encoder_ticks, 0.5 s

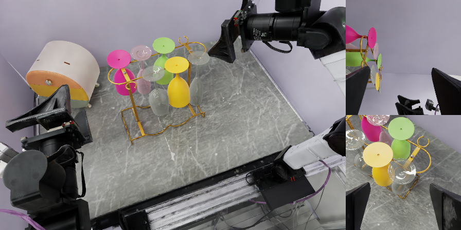R joints 25 83 116 -57 -12 -8, 318 -123 444, 72 56 -40, 63 -78 5, 91. L joints 0 35 65 -31 -1 -90, 227 273 450, 100 1 -1, 1 1 100, 91. Camera -85 147 833, 49 -16 -86, -32 -95 0
2332,2993,3363,1403,1916,1955,91,2049,2441,2784,1692,2037,1027,91

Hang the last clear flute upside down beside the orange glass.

2334,3015,3452,1264,1965,1955,92,2049,2441,2784,1692,2037,1027,91
